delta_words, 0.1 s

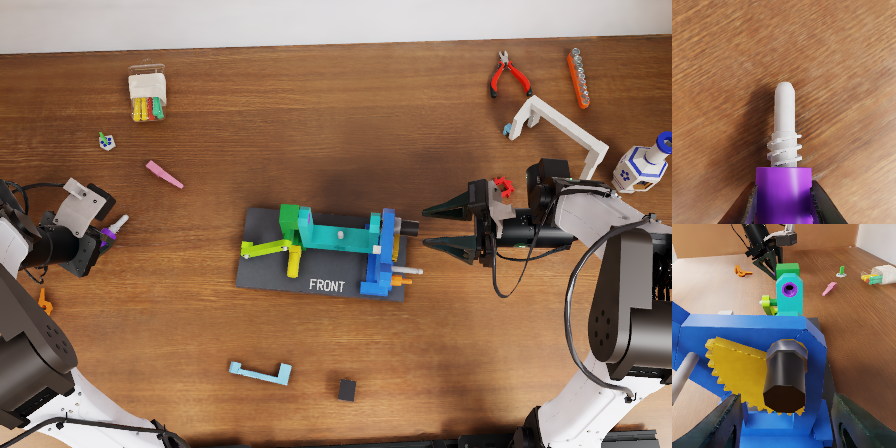R 146 772 296, -98 17 6, 7 4 100, 45. L -382 881 314, 26 89 39, 86 -3 -51, 23. Camera 906, 1 93 36, 100 -1 0

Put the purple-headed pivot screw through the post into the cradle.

R right 0 open 1 L right 28 up 39 away 21 tipaway 6 cw 12 tipleft 2 close 14
